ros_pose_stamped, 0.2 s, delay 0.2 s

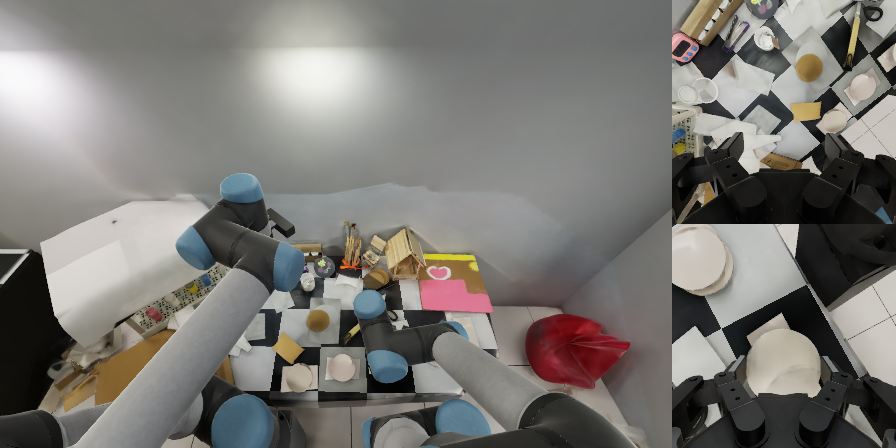R 196 -114 39, -14 -25 -96, -88 47 0, 75. L 327 219 301, -3 0 -100, -68 -73 3, 85. Camera -102 21 962, 68 2 -74, 2 -100 -1
right_pose: {position: {x: 0.1964, y: -0.1142, z: 0.0387}, orientation: {x: 0.509, y: -0.848, z: 0.074, w: 0.126}}
right_gripper: {position: 0.0747}
left_pose: {position: {x: 0.3275, y: 0.2190, z: 0.3013}, orientation: {x: 0.930, y: -0.366, z: -0.015, w: 0.008}}
left_gripper: {position: 0.0849}

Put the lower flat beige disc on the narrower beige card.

right_pose: {position: {x: 0.1962, y: -0.1138, z: 0.0218}, orientation: {x: 0.509, y: -0.848, z: 0.074, w: 0.127}}
right_gripper: {position: 0.0640}
left_pose: {position: {x: 0.3275, y: 0.2190, z: 0.3012}, orientation: {x: 0.930, y: -0.366, z: -0.015, w: 0.008}}
